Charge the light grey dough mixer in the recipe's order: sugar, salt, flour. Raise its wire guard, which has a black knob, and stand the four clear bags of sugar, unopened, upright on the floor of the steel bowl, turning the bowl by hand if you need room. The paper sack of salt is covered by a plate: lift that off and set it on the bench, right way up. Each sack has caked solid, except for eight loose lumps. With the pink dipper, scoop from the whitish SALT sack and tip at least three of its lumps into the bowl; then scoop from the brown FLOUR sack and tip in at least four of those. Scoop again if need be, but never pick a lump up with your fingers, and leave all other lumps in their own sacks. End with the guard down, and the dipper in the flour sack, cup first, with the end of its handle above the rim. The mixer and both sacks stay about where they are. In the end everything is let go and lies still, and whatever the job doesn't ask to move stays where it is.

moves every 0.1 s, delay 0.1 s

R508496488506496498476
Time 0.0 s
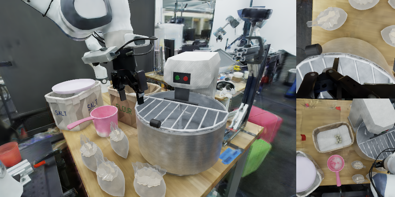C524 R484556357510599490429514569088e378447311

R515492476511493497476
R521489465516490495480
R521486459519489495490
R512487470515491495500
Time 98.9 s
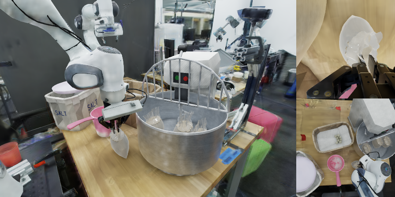C524 R460598379491598515412499452014e397450328

R500501500500500499486
hold
hold
hold
hold
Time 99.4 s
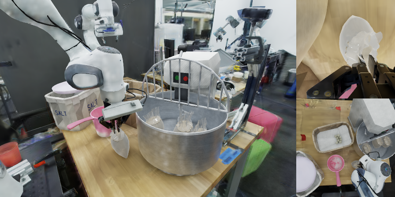C524 R461598379491598515412500452014e397450328

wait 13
R498488499
R498475499
R498460499500506501490
R498446499500511501490
R498438499501519501490
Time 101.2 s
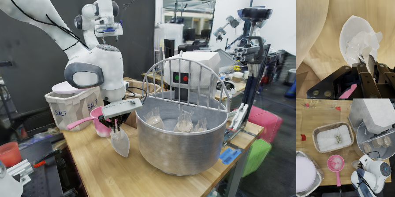C524 R461596379492599514411500454014e395450326

R498435497501524501490
R497437495501527500490
R495441493500528500490
R495444491500529500490
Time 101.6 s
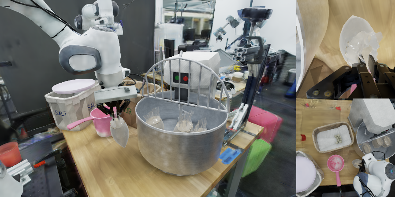C524 R462582381495598517403500474014e387448316

R495445490499529501490
R496446489499529500490
R497446489498529500490
R498445489498530500490
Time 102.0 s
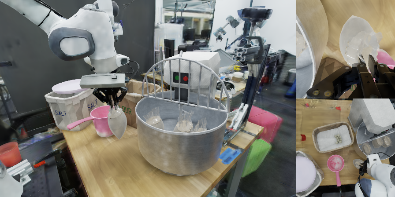C524 R461570382499598519400499502014e378448309

R499445489498530500490
R500444488498530499490
R502444488497530499490
R503444488497530499490
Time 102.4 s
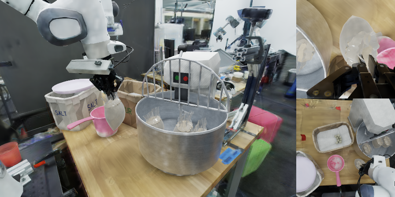C524 R460558382504598520404498529014e369449304

R505445488497531499490
R507447487497531499490
R509449485496531499490
R512453484496531499490
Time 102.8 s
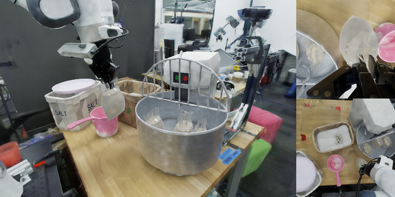C524 R461547382508598518416497555014e362450302

R515456483496531499490
R519460482496531499490
R521463481496531500490
R527468480496532500490
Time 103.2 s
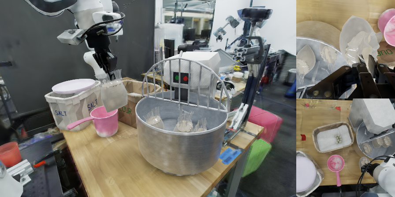C524 R464538380512598516435496576014e358451304

R531473479495532500490
R537479478495532500490
R541484478495531500490
R544486478495531501490
